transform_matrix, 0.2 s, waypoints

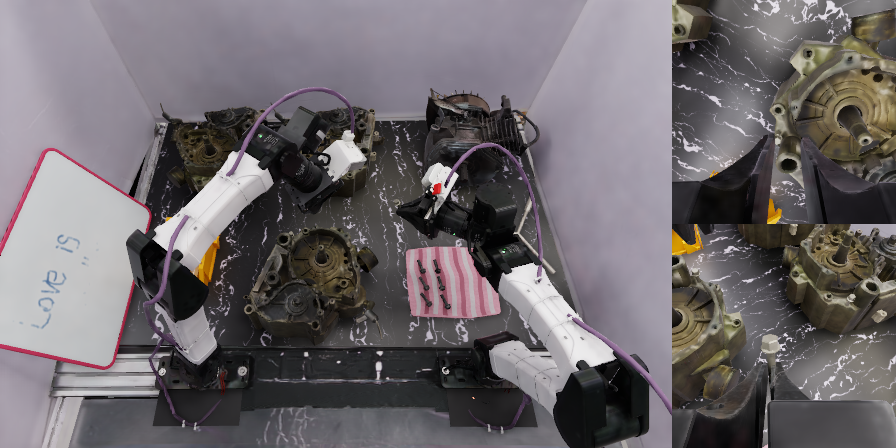R 280 -120 231, 54 82 -19, 84 -52 12, 4. L 299 65 225, 26 -37 -89, -87 -48 -5, 19. Camera -183 18 949, 51 0 -86, 0 -100 0
right matrix: -0.001 0.843 0.537 0.280 0.229 -0.523 0.821 -0.120 0.974 0.124 -0.192 0.231; gripper: 0.004
left matrix: 0.409 -0.874 0.262 0.299 -0.792 -0.482 -0.374 0.065 0.453 -0.055 -0.890 0.225; gripper: 0.019

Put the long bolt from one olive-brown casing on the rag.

right matrix: 0.269 0.742 0.613 0.265 0.314 -0.670 0.673 -0.159 0.910 0.011 -0.414 0.186; gripper: 0.000
left matrix: 0.404 -0.908 0.111 0.291 -0.895 -0.417 -0.161 0.097 0.192 -0.034 -0.981 0.201
